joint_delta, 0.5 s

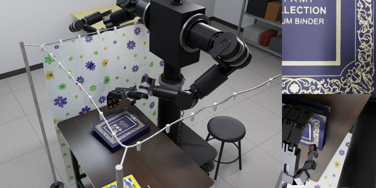R joints 126 -34 48 78 -88 135 151, 171 -556 351, -1 -2 -100, -66 75 -1, 117, tips -37 85 167, 68 210 227, 66 238 202, 64 257 169. L joints 50 110 151 50 106 31 54, 265 -149 142, -73 -42 -54, -68 47 56, 101, tips -30 -94 162, 19 -201 202, 12 -226 177, 12 -244 145. Camera 1128 1295 1386, -46 -68 -56, -83 56 0

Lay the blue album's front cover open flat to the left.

Rt500500500i500500500m500500500r500500500 L499511496441426489595499t499500500i500500500m500500500r500500500
